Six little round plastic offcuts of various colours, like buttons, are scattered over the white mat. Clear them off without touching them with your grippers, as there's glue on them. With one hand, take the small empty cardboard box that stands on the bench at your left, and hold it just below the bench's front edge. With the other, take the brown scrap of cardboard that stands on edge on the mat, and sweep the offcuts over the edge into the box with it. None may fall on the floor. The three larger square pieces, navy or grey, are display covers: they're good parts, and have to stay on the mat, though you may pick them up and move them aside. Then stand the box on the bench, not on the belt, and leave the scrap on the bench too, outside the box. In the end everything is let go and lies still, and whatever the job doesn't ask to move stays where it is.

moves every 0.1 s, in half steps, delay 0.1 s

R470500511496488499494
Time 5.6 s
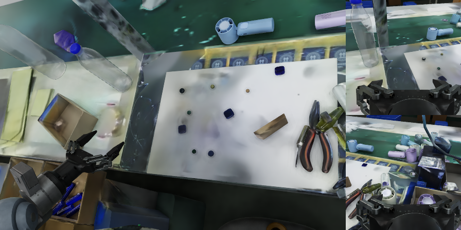C556 R536650285496556583600495508103e508607140 L376653316538557573589499455104e362620171

R441500521491474498494
R407496535489460496484
R390498541485454497487e650480557
R381496545485452497482e670474583
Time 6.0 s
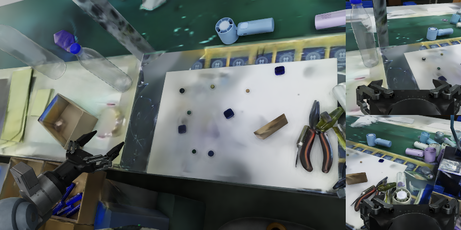C556 R519650291477563574594495533089e527605148 L376653316538557573589499455104e362620171

R382500542486450493488
R382506540488452492484
R384510540488456490489e683392689
R387520533487458487487e646396716
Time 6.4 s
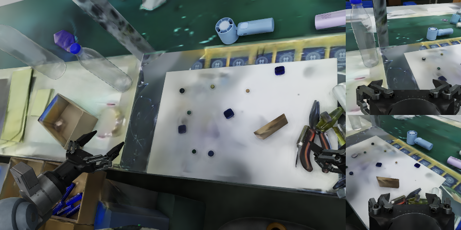C556 R493651300457571556578497563070e559597173 L376653316538557573589499455104e362620171

R394524532488460484492
R383526538490458482490e558426751
R373534545489454476494e533406798
R361546547489446468492e504370849
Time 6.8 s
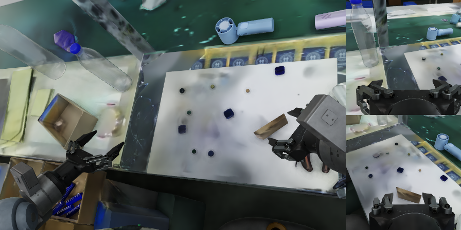C556 R475652304449573545566499575059e573589205 L376653316538557573589499455104e362620171

R352558551487438458494e465350887
R353570557488432447492e420324907
R364582561490428437494e370302904
R384588567495430431492e325294868
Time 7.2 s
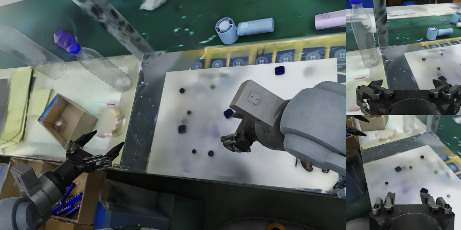C556 R444655307440575526544504590050e564582244 L376653316538557573589499455104e362620171

R405586578500436434494e292310802
R416562584503450450492e291366704
R411534571500466473494
R423526542497476486494
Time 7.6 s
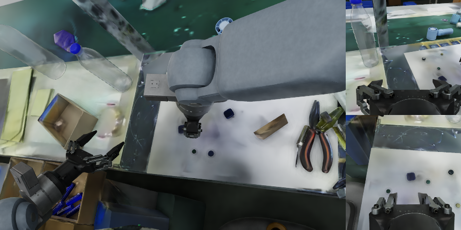C556 R423667317461592504506498600041e533560289 L376653316538557573589499455104e362620171

R434518537498482490500
R471510525499492494500e433474523
R491502516e471476508
R508502510
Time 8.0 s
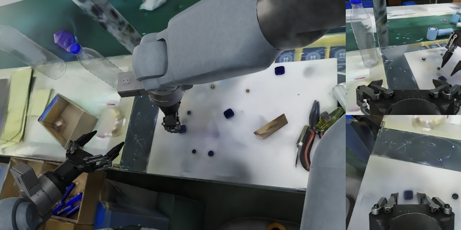C556 R415669321465594500498499600038e517558296 L376653316538557573589499455104e362620171

hold
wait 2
R492522500
R483542498
R486550493
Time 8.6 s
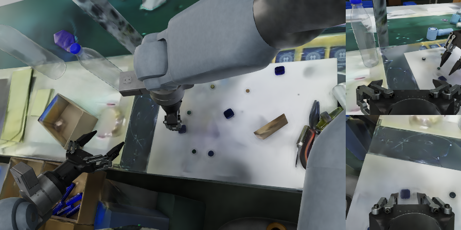C556 R413673321465594500498499600038e515558297 L376653316538557573589499455104e362620171

R491544498e473510508
R498528502e477496505
R503516503
R503504505502500500477
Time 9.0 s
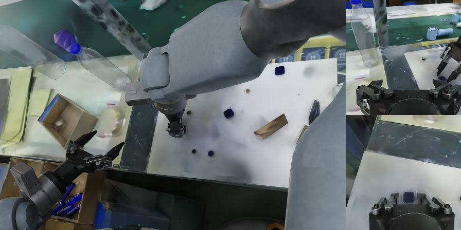C556 R412680321465594500498499600038e511560298 L376653316538557573589499455104e362620171

R500502500500500500477
R500502498500500500484
R500502498500500500493
R500502498500500500493
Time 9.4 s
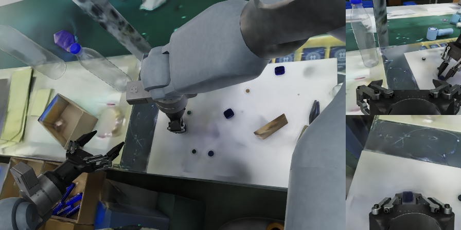C556 R412680321465594501498499600023e511560298 L376653316538557573589499455104e362620171

R500502498500500498493
hold
hold
hold
hold
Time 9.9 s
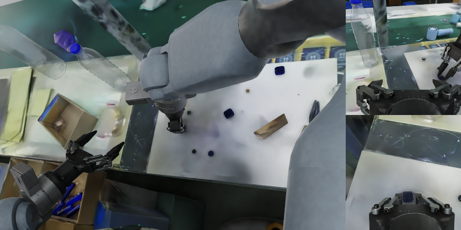C556 R412680321465594501498499600023e511559298 L376653316538557573589499455104e361619171

R499478496500498500490
R496454493
R470454466500486502490 Le466472493
R445468438500476502490 Le453464490
R433490419500470500490 L501506496
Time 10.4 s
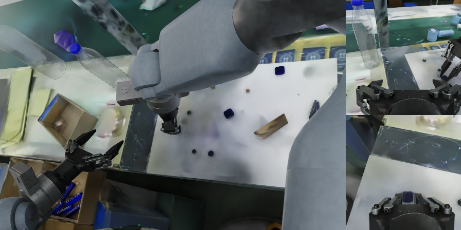C556 R407674314465594497490499600023e509559298 L376653316538557573589499455104e359617170

R436500422500472500490
R458524450498484500490 L488496511498486498494e469480501
R476538475497494503490 L474494520493474497494e469488507
R493530497 L474494520489472498490
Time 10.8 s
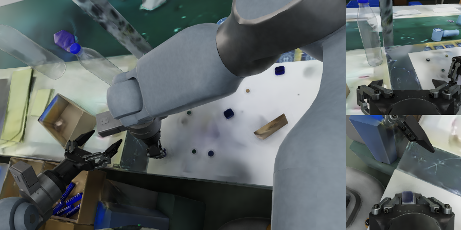C556 R399678303466594492476499597023e505567299 L373653318531559575593497464100e352614171

R498512502 L470488529489468498493
R499500506502500502516 L472490529489468498490e360422541
R499498506502500502516 L469502519485466499493e372432553
R507468505502500500512 L469504517485466499489
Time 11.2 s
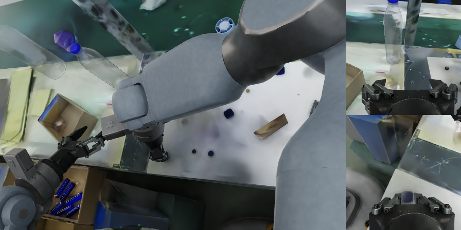C556 R398680303466594493477499597034e506569299 L365651324513563576599493489089e337609178

R515440503 L471502519487468499492
R548428512501496504500 L471500525487468499489e446514580
R583436514499494504500 L469500525487466499493e454524588
R610458517499492504500e589424468 L466502524487466499490
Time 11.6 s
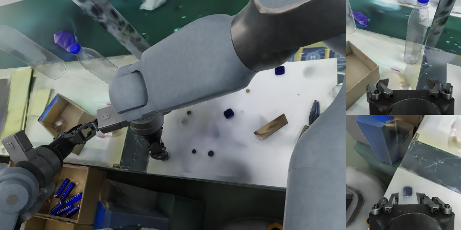C556 R408668305465593491475500597037e515561297 L358650330495569572598491515077e327611193

R616470513499490506500e590434462 L466508522485466497493
R624480516501490504500 L464508522485466497490e456506606
R622480516499490504500 L462506523485466499493e441478611
R620482514499492504500 L459512519484466502491
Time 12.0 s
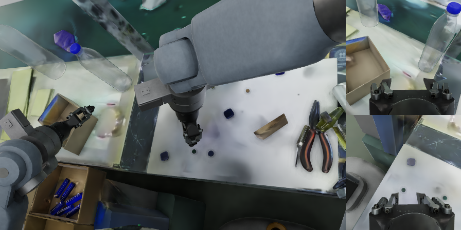C556 R432664307461591487467500594037e533551288 L351650336480575563591490540067e320615214

R623484520499492504500 L461514517484464500493
R622490516499490506505e584506436 L459514517484464500491e415376623
R624494522499492506505e582518435 L454514516484464502493
R619498521497494507507 L447516512482464504491
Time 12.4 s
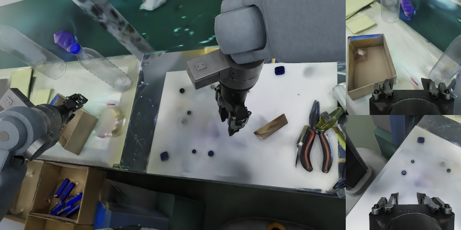C556 R457662309459589483460499592041e549549277 L345650343469580552578491562057e310601237

R617498521499494504500 L446518508480464502493e476368606
R598500519500496502505 L444510508482466502492e492400584
R578500520500498502500e533518464 L446508504484466502495
R541498511e520518479 L458506495488476503500
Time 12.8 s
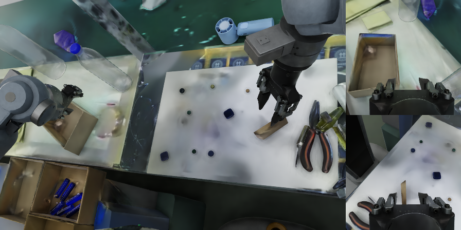C556 R475662312457588480457499590046e557551268 L340652347462584539566495575049e305581254

R514498509 L466502487491486504500e500476510
R499494504 L474504477493492504500
R498496502 L481510471493494504500
R498496502 L483512471492494502500
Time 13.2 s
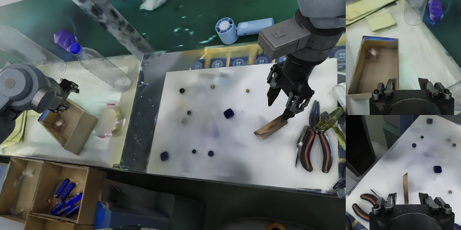C556 R479662313457588480457500590047e559553266 L337652349459584537562496579048e305576259

R498496502 L483512471492494502500
L483512471492494502500
L489508480494496501500
L495506487
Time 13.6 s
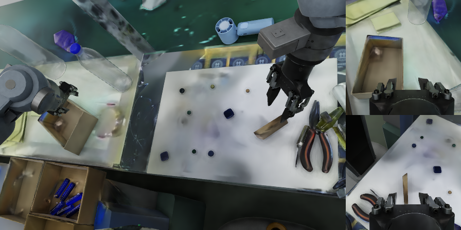C556 R479662313457588480457499590047e559553266 L336652347458584534560498580048e305575258

L496504493
L497502495
hold
hold
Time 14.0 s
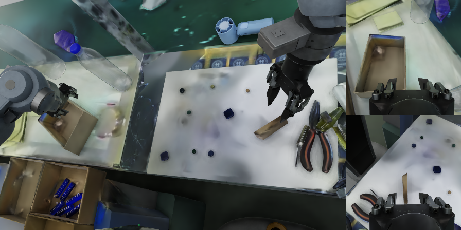C556 R479662313457588480457499590047e559553266 L335653346458585533560499580048e305575258

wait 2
R495516495 L490524508500502500500
R489532488 L479546517
R482544482500498500493 L469558517498502500492
R481548480498498500493 L469556519498502500492
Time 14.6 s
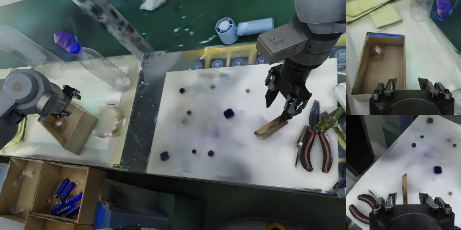C556 R477667312457588481456498590045e559555268 L332660348459585533561498579046e305576258

R482544483498500500486 L467552519500500502486
R485540487500502500490 L471548519500500502489
R493524495500502500463e500522502 L482528510500498500462
R499510494498500498467e502516500 L491508504500498500467
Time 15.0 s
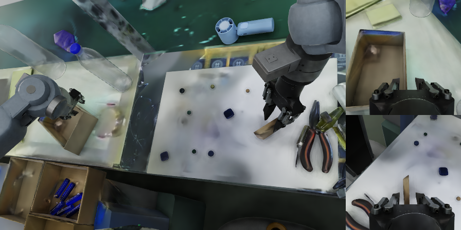C556 R473674309457588480456498590022e557558269 L328669351459585533561499579021e306578259

R502502500500502500479 L497498505500500500479
R503502503500502500490 L499498504
R502504500500502500490 L499498504
R500502500500500500490 L499498504
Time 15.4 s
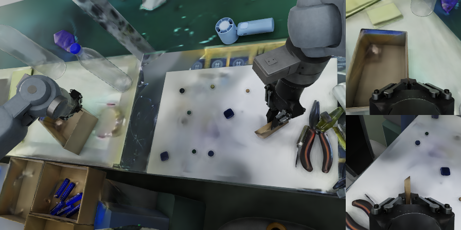C556 R473674309457588480456498590011e558559269 L327669351458585533561500579003e305578259

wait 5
R500490500 L503468497
R500478500 L506436490
R496466511500502500490 L524418468502524500497
R493460522500506500490 L540422442502546500497
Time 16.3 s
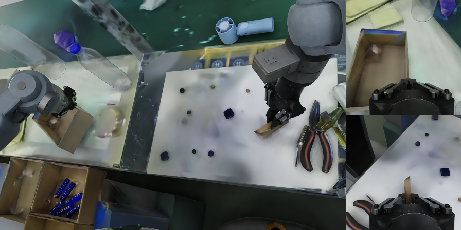C556 R473671310456588480457499590011e558559269 L329659349461585536566498575003e304569253

R489474541500510500490 L554456412498566502497
R484488559502512500490 L563490398498578500497
R484498567502514500490 L562508382494580501497
R483502569500516500490e479526525 L560506382495580503497
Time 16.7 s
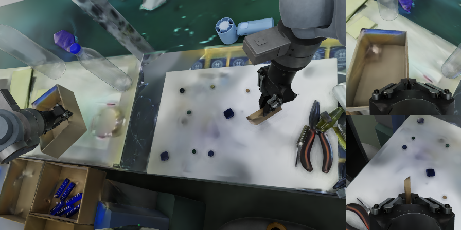C556 R470668319455588484464499593011e555559272 L340652333484584553595498532003e306540236

R483502569500516500490e477530526 L560510384494578501497e565356451
R480502568500514500490 L557510385494576499497e568376473
R482500567500514500490 L553508386494576501497
R484500567502516500490 L551508388496576501497
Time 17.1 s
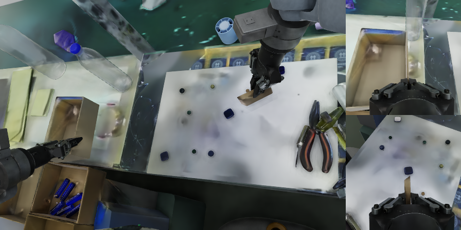C556 R465668333453588488474499596011e550563277 L353652311515584552596499473003e316515227

R489500560502514498490 L550506393498576500497
R487500552500512500490 L546506394498574500497
R489498541500508500490e483520514 L543504398498574502497
R493500534500508500490e488520509 L545504398498576502497
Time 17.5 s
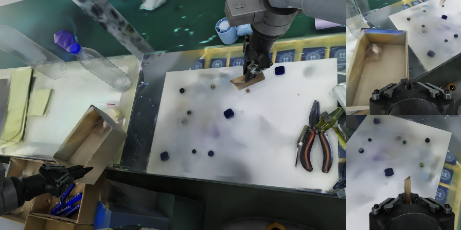C556 R463669343453588493482498598011e545565281 L365653289541584535565500424003e323506228

R494498520 L545502400498576500497e512484528
R498498509 L547502399498576500497e508490529
R501498504 L555512404498574500497
L568520407498570500497
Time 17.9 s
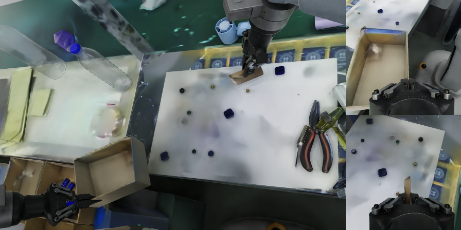C556 R463669345453588494484498599011e544567282 L374654268552585507514500401004e323507233

L578542427500550498497
R498496502 L581560449499530496497
L579572468497514497497
L574574482
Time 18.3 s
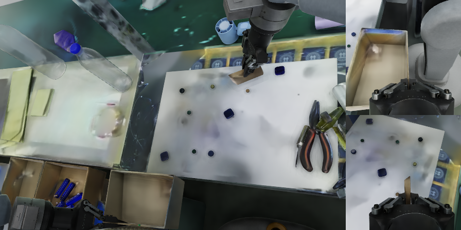C556 R462669345453588494484498599011e544567282 L388666257551585493488499401004e313522241

L570576484
L566580485
L565582488
L564582486
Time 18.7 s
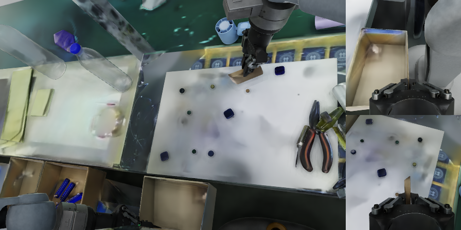C556 R462669345453588494484498599011e544567282 L403683255552585493487499401003e304551249

L564582486
L562582486
L561560499
L559538509
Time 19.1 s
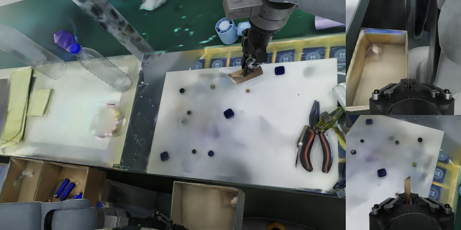C556 R462669345453588494484498599011e544567282 L416698253552585492487499401003e304578252

L556510522
L549494528e513554495
L529490518e506530490
L511494502
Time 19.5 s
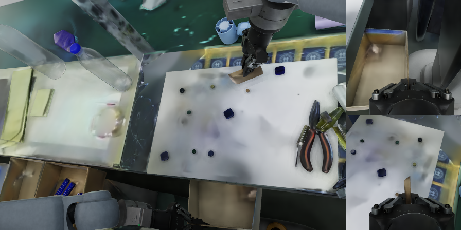C556 R462669345453588494484498599011e544567282 L425699259552585493487499401003e307590252

L501498494
L503498495
L501498496
hold
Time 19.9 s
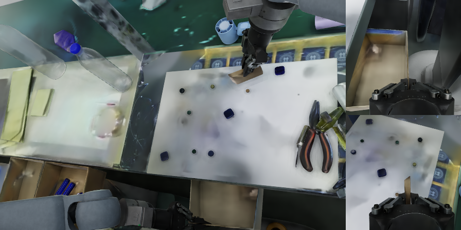C556 R462669345453588494484498599011e544567282 L425699258552585493487499401003e307591252

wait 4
R500512500
R498522500
R500528498
R502526498
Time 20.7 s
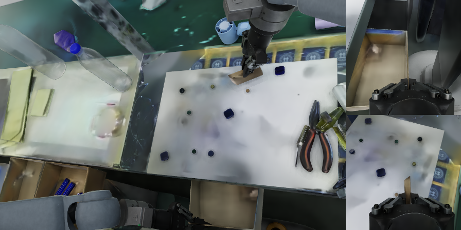C556 R462671345452588494484498599011e545568282 L425699258552585492487499401004e307591252

R507516468500508498490
R509508437500518498490
R504504409498520500490
R496502400498520502491e568516430
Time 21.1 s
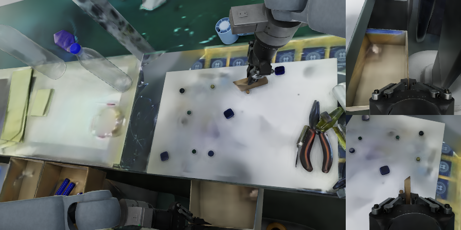C556 R464673337453588500496498600011e552569275 L425699258552585492487499401003e307591252

R492500397498520502490e564522427
R488500398500520502490
R480498398498520502490
R479498396498522502490
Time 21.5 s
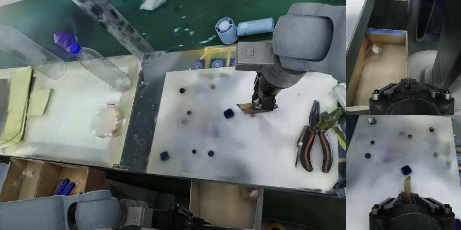C556 R464674319454588508514498599011e563572262 L425699258552585492487499401004e307591252

R474498399498522502490
R472498400498520502490
R469498405498520502490e517512466
R467498405498520502490e509494484
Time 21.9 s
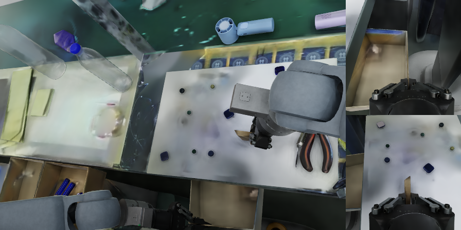C556 R460674304455588516529498596011e568576252 L425699258552585492487499401003e307591252

R470498419500516500490
R472498430500514500490
R472500437498512500490e495510507
R472500437498512500490e492512512
